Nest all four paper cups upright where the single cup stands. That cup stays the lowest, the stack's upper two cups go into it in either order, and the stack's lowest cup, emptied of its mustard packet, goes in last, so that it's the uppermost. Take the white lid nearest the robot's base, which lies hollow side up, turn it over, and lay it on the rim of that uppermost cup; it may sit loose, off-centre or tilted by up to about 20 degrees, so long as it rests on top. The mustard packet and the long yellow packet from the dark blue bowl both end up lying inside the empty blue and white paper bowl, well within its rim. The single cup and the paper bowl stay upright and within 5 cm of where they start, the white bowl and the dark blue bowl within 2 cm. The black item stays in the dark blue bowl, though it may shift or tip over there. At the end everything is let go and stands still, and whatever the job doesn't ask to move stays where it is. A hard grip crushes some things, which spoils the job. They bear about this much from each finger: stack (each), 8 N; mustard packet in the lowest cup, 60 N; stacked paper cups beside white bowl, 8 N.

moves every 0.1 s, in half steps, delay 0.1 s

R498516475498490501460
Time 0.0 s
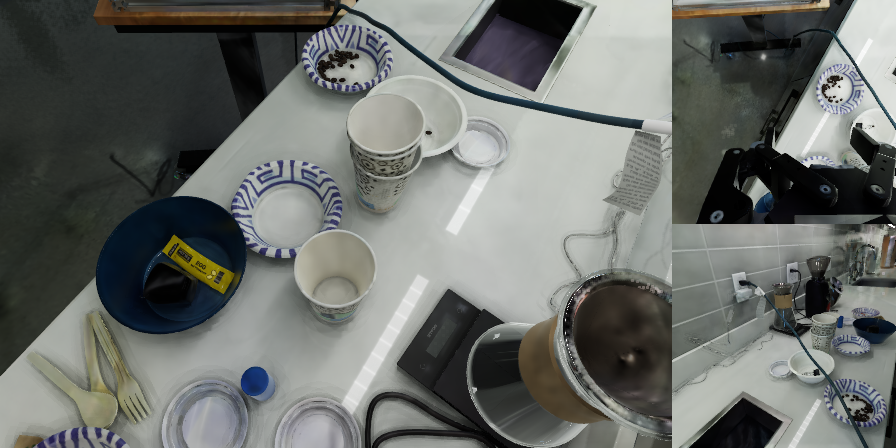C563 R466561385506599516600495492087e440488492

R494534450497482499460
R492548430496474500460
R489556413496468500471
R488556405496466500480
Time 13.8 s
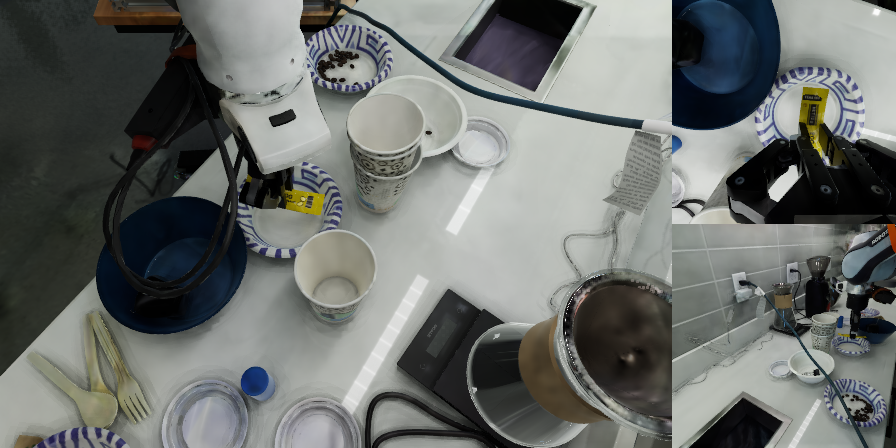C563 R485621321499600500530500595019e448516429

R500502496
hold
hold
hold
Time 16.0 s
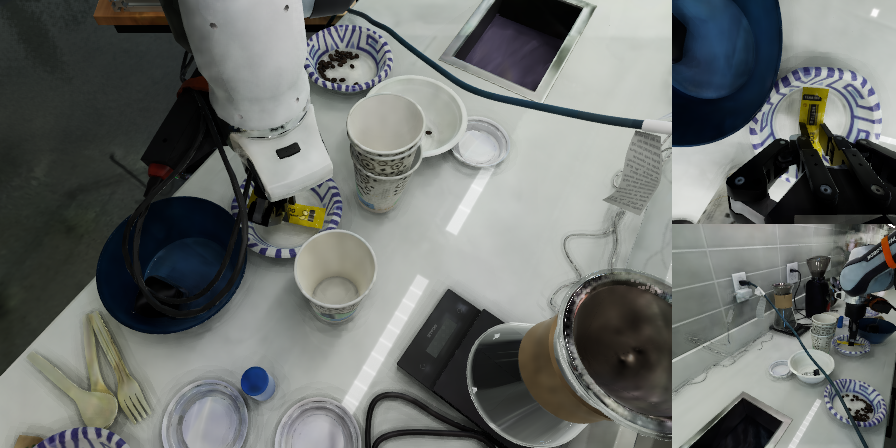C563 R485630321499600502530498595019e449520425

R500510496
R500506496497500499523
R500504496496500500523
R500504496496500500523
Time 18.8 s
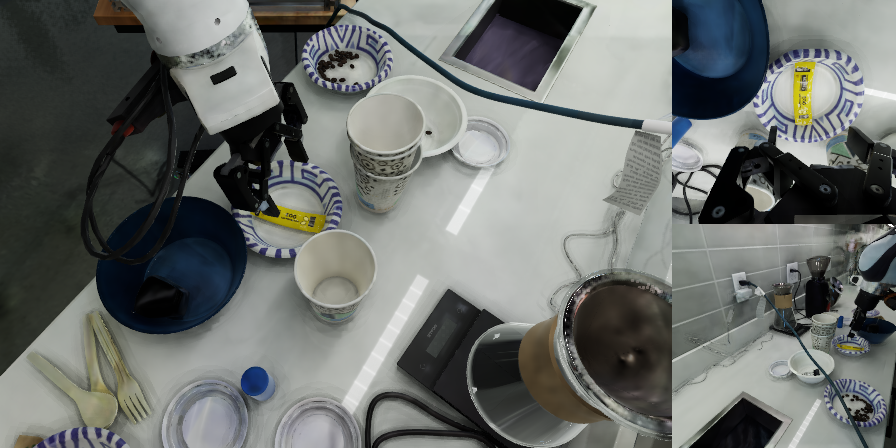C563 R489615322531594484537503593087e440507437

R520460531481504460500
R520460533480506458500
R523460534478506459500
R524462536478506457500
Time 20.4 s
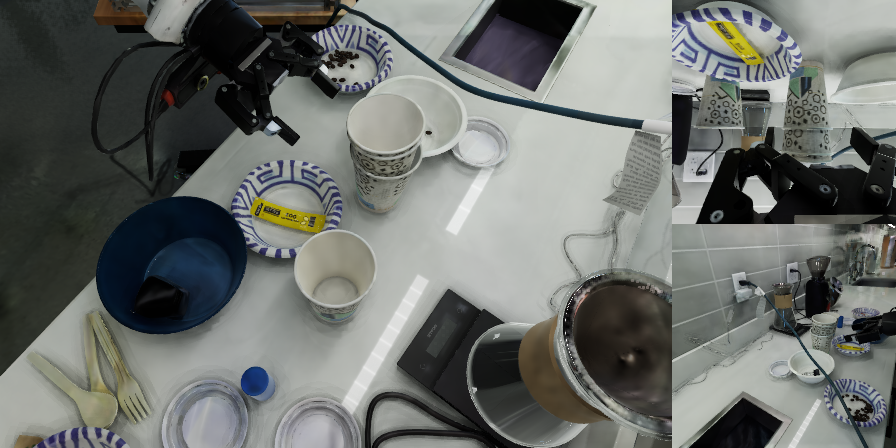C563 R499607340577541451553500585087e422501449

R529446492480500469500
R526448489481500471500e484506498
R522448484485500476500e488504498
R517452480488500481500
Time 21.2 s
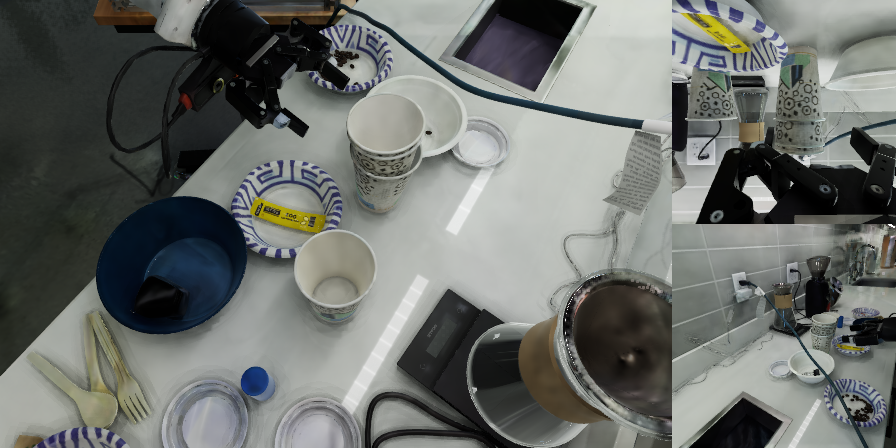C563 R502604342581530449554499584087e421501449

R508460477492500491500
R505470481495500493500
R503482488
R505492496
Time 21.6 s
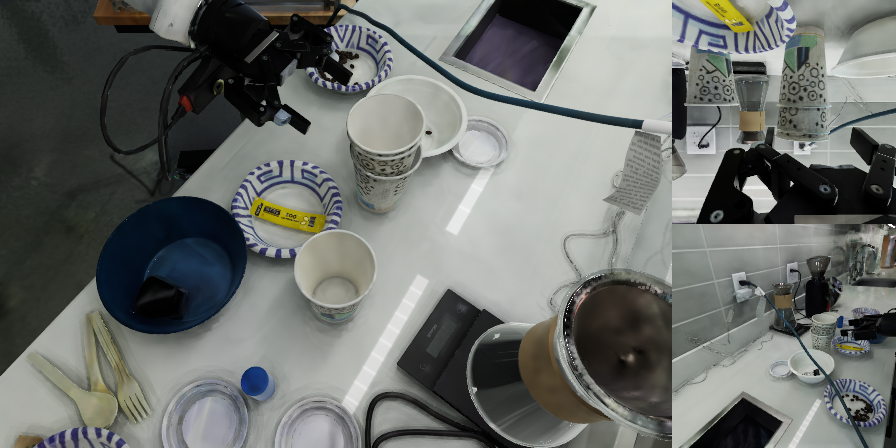C563 R502600339581526448554500584087e420501449

R504498500
R503502503
R503504501
R500504500
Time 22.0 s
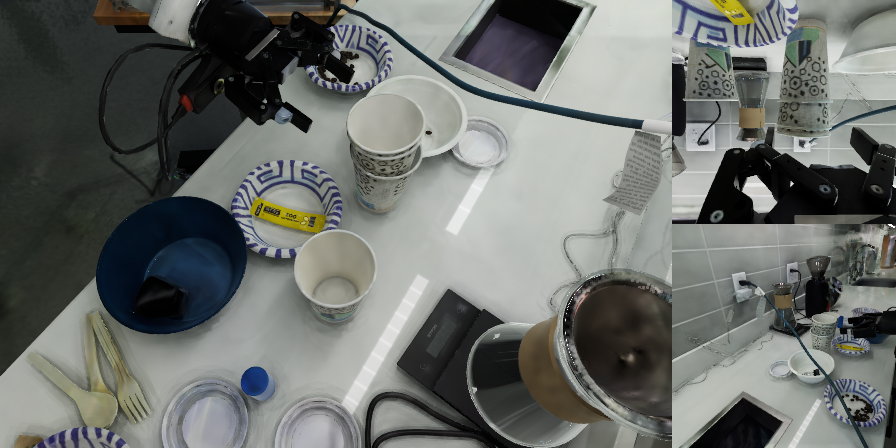C563 R503599339582526448554500584087e420501449

R500504500
hold
hold
hold
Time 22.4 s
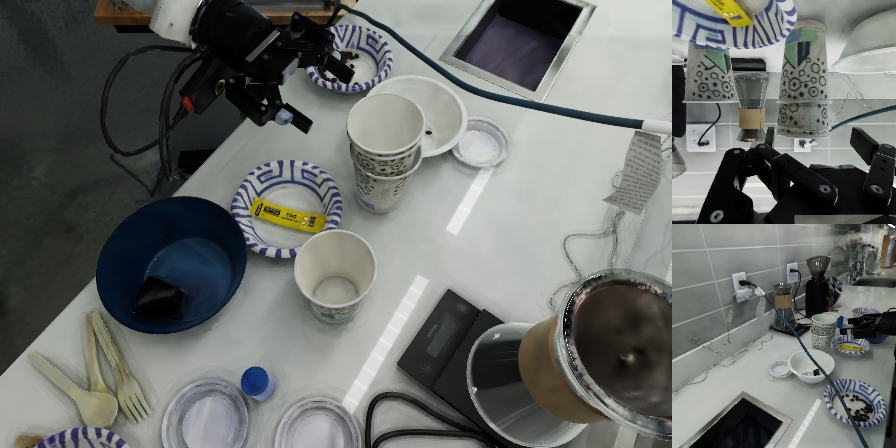C563 R503600339582525448554499584087e420501449

hold
R522510484
R541516474
R543520473
R548524469e520526455
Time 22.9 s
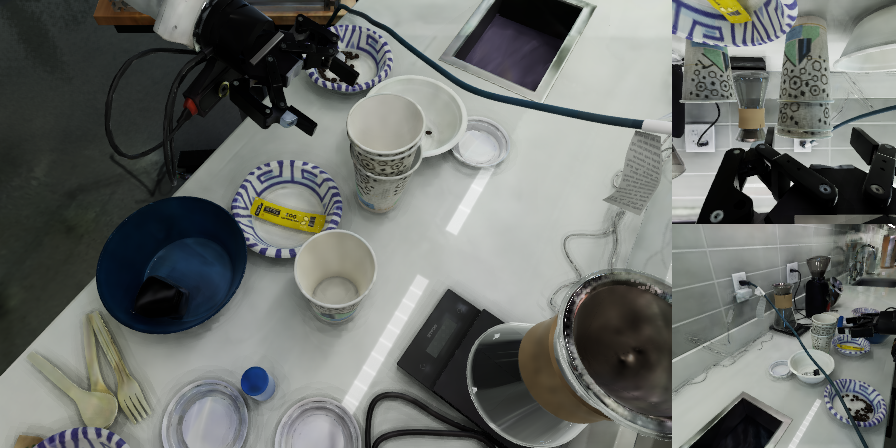C563 R507600337582525449553499585087e420503446

R542528467e530522457
R536528467
R531522471
R524520475498504505500
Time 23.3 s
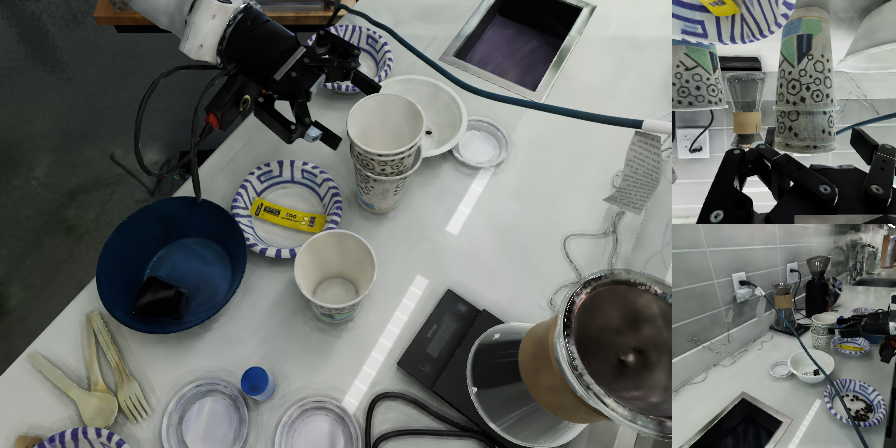C563 R513602334583525450552498585087e422506441

R518520477498504505500e533508480
R517520478498504505500e536504483
R518518481
R519512483
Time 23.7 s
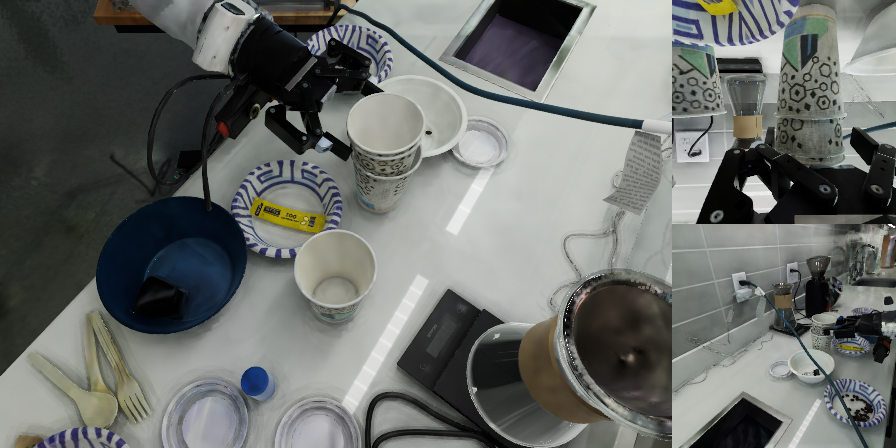C563 R516604332582526449553498585087e424507439

R517510484
R511510485e528502490
R505512487e525500494
R502512490
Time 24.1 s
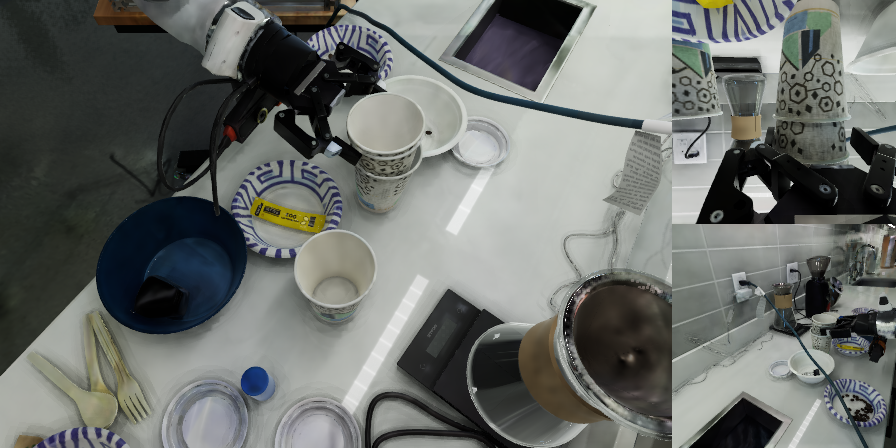C563 R517604331582526449553498585087e426508438

R502506495
R502504495
R500502496
hold
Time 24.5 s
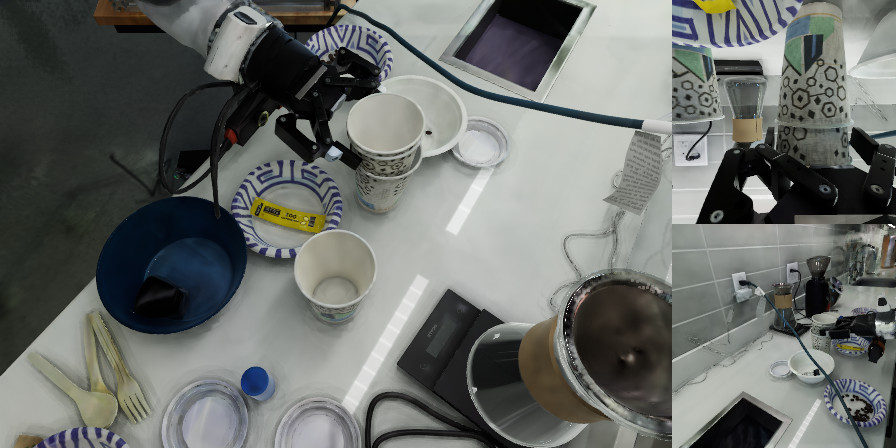C563 R517605330581526448554499584087e427508437

hold
R500496500
R498494501
R499494503
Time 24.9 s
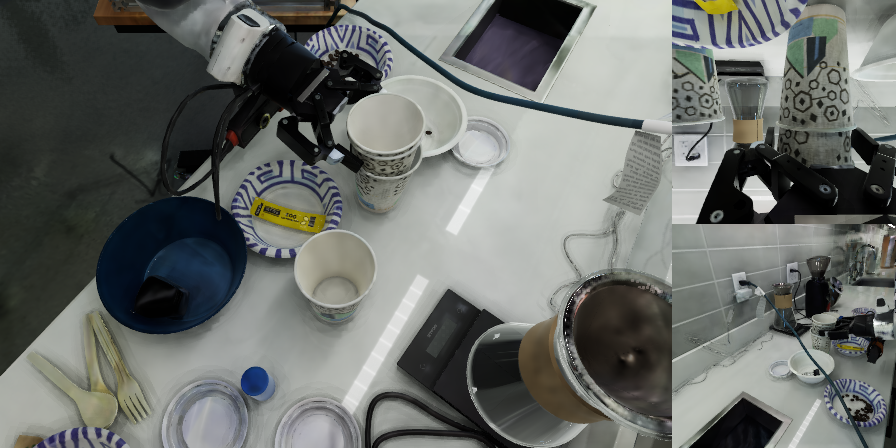C563 R518606330581526448554500584087e428508437

R499496503
R500498504
R500502504
R500502504
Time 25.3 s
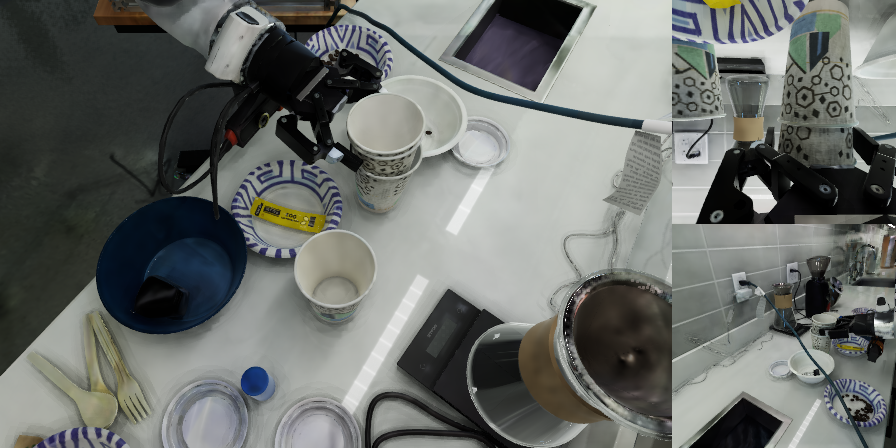C563 R518605329581526448554500584087e428508437

R501504506
R501504506502498499495
R500502504500500500495
R499502503500500500495
hold
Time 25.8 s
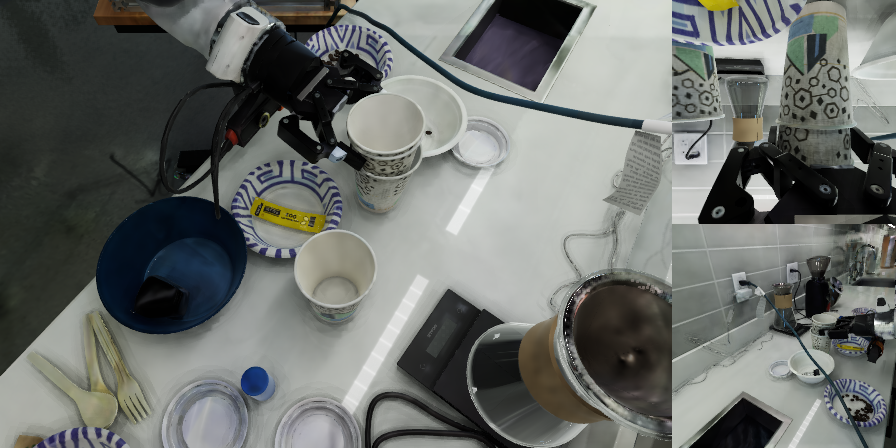C563 R518605330581526448554500584082e428507437

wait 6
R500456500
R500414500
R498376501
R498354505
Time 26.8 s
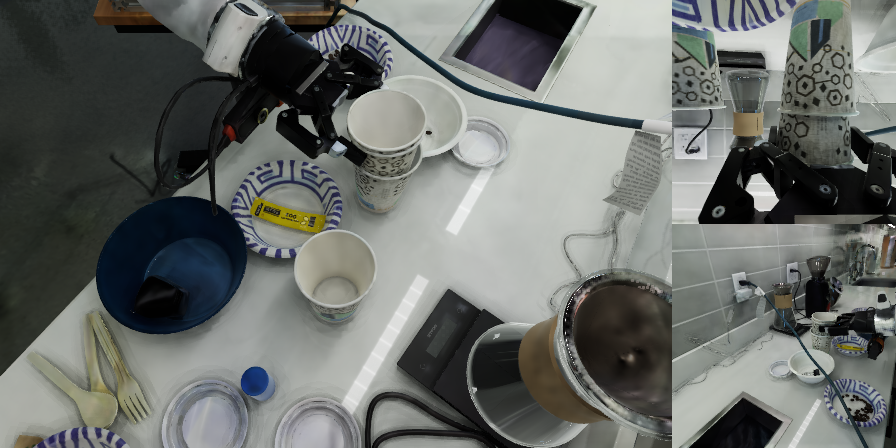C563 R518597328581525447554501584081e430504442

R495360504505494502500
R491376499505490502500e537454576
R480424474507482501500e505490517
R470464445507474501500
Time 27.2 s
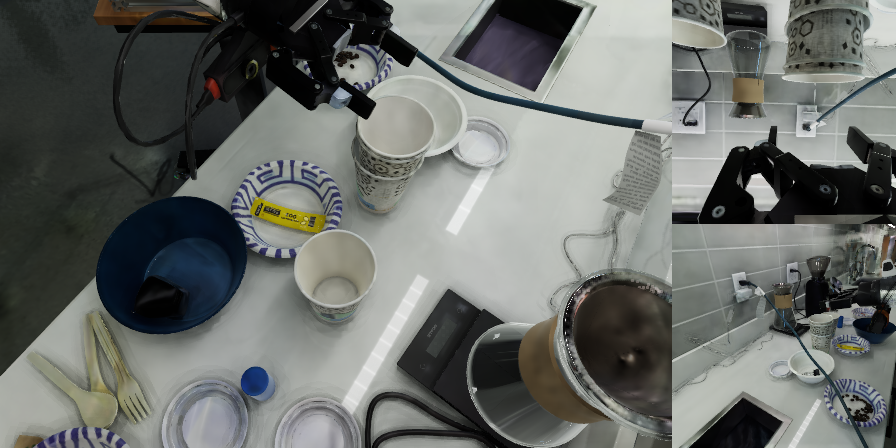C563 R517575327584525452549503587081e434498450

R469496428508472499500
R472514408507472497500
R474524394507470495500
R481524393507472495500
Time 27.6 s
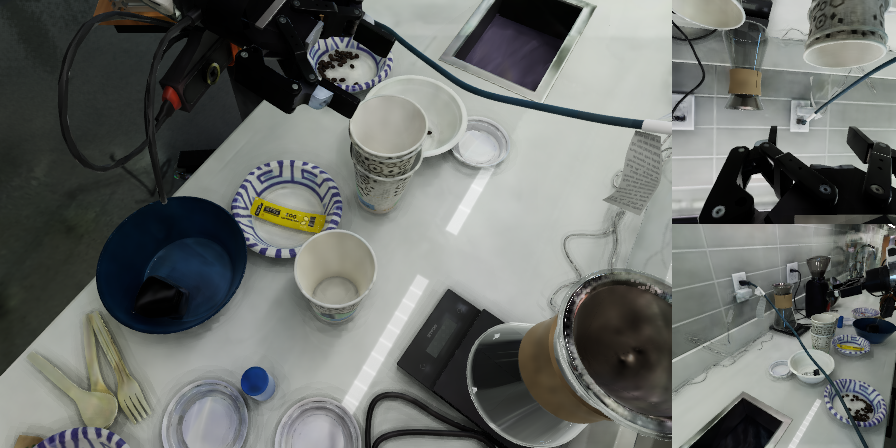C563 R511574319590528466535503594081e430503444

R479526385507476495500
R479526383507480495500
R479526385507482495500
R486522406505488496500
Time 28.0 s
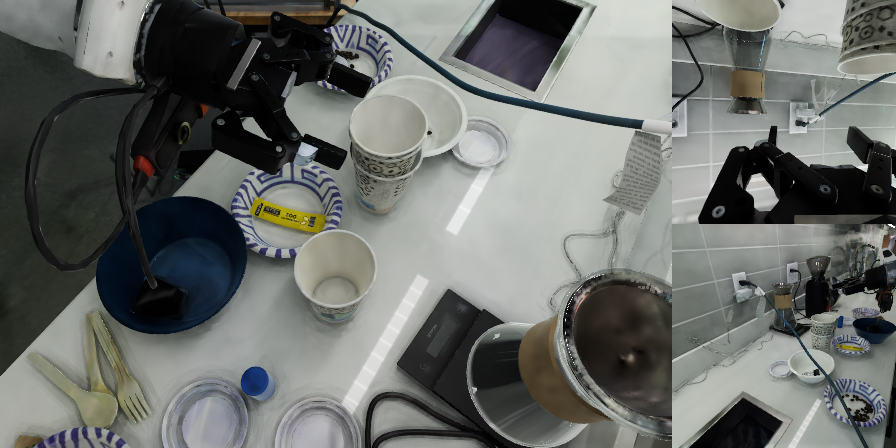C563 R508576308593527477524502597081e426513432

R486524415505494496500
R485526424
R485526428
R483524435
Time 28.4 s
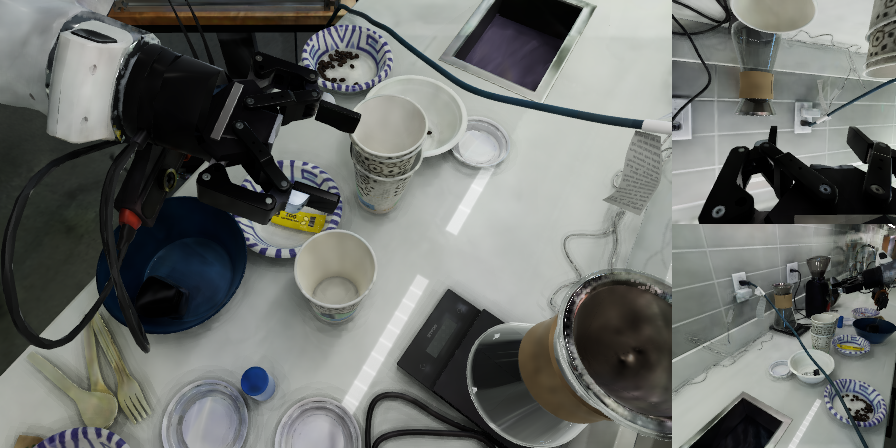C563 R506577300594525479521502598081e425521426

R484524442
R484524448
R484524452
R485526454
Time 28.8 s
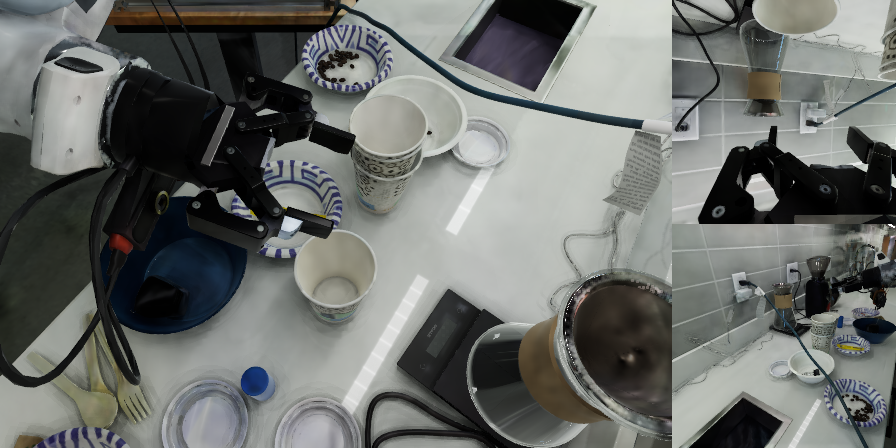C563 R505577296595525479521502598081e426525422

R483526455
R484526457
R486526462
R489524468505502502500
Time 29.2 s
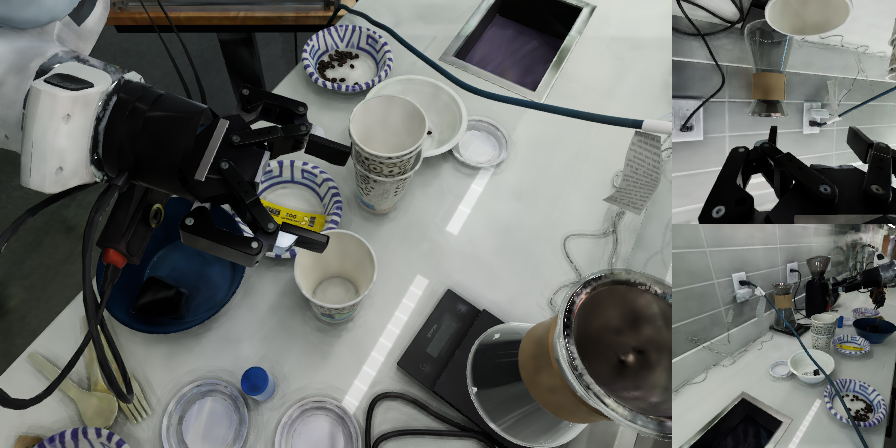C563 R505578294595525479521502598081e426527421

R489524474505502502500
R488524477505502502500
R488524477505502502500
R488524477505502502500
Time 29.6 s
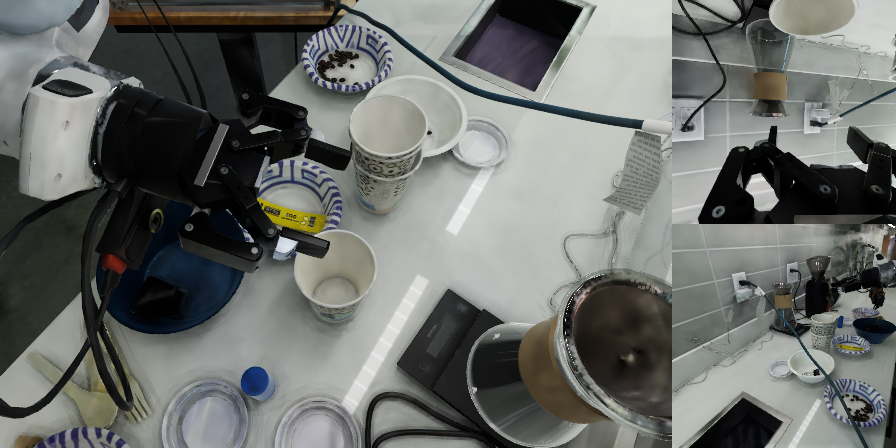C563 R505578293595525480521502598081e426529420

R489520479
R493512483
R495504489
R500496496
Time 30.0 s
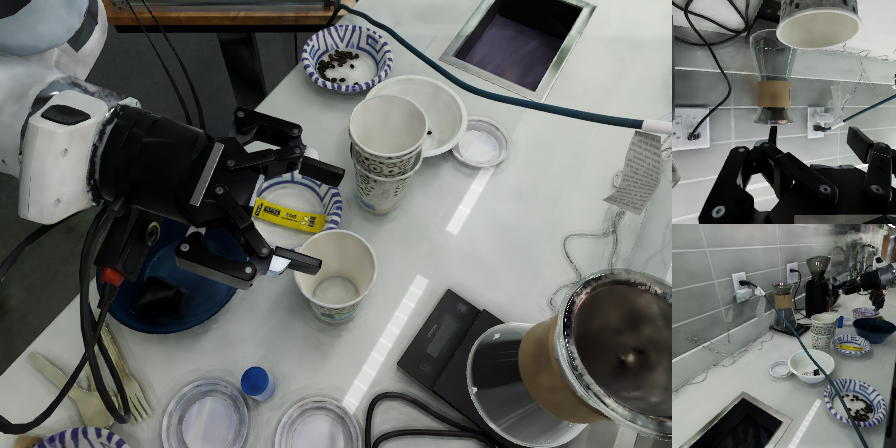C563 R503582291594526479521500598081e426531418

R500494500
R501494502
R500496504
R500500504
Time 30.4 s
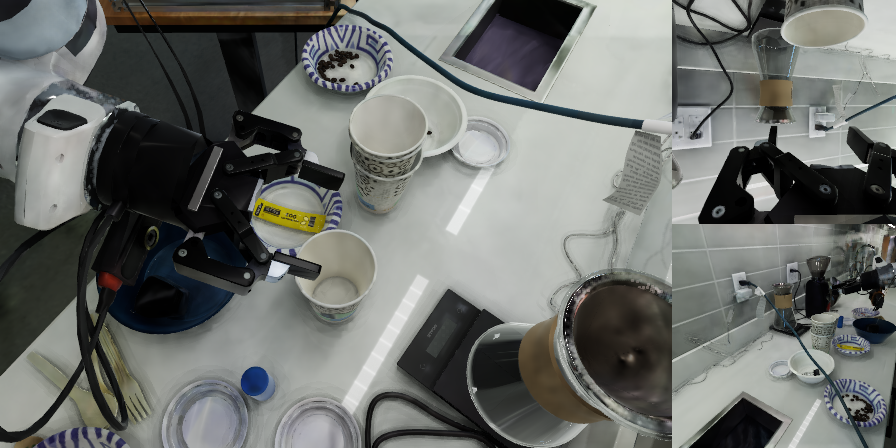C563 R503581290594526479521500598081e426532418

R500500504
R500500504
R500500504
R500500504
R500500504
R494510533500504500506
R491520560499506498506
R485524578498508496505
R482526590496512495500
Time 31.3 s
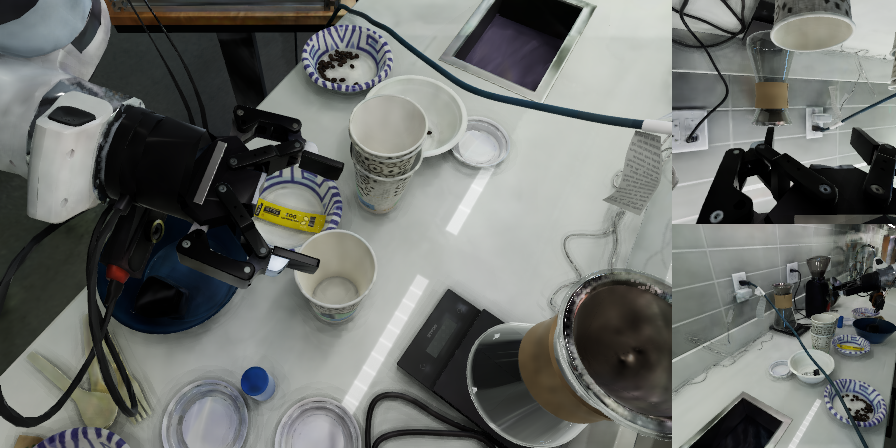C563 R503583295595525480521498598087e424528421

R481528599494514496500
R483530598495516498500
R488536601496516500500
R491540602494516501500
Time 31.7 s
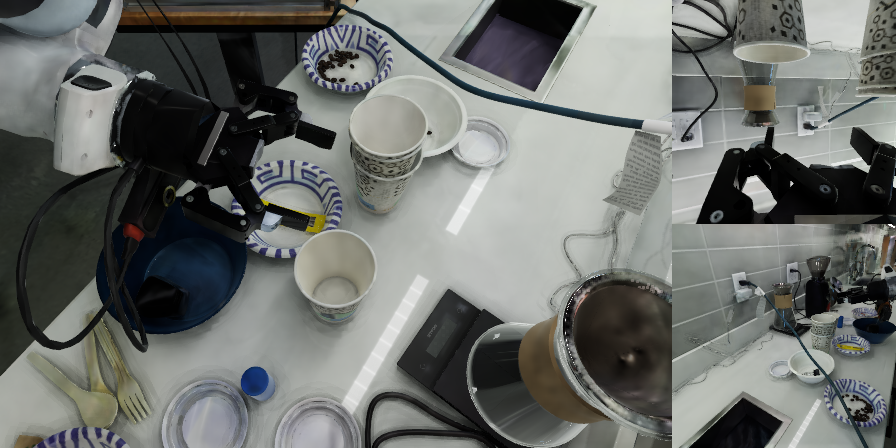C563 R501588308595520475526497596087e420519428

R493538596494514502500
R498542597494514502500
R500542591494516502500
R504540585494516501500
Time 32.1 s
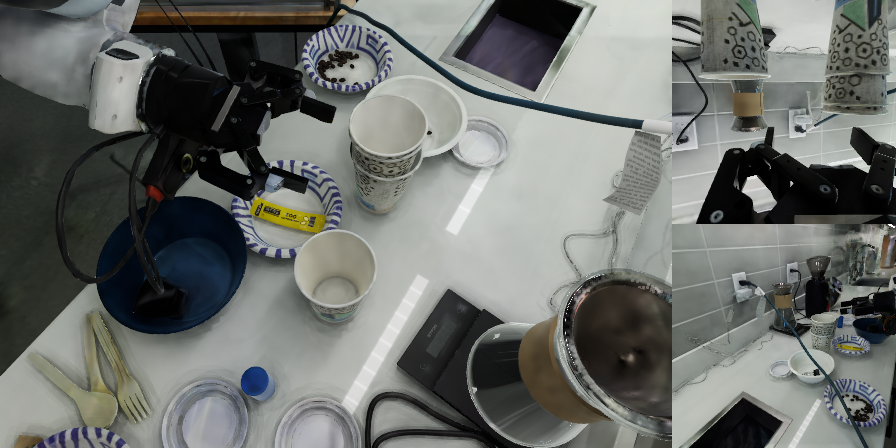C563 R501593320594518471530497595087e419514433

R501530565494512502500
R501526554495510504500
R501520543493510505500
R501516539493510503500
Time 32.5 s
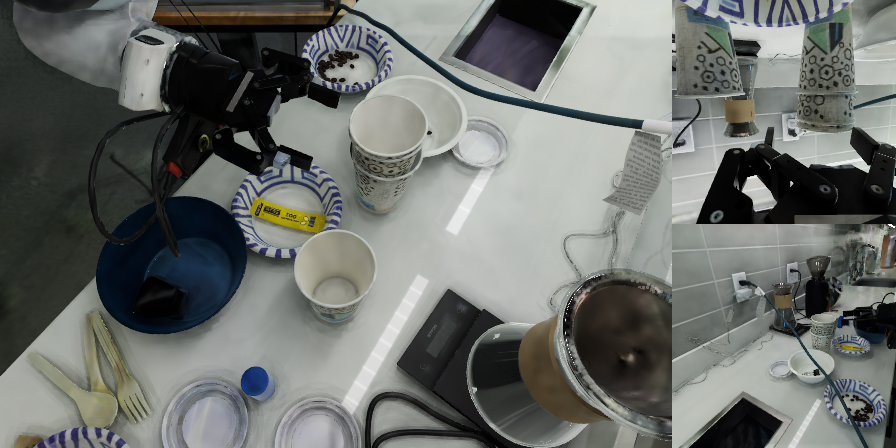C563 R502598329593516468533497594087e419510437

R501514534493510503500
R502512530494510502500
R501508523494508502500
R502506521494508502500
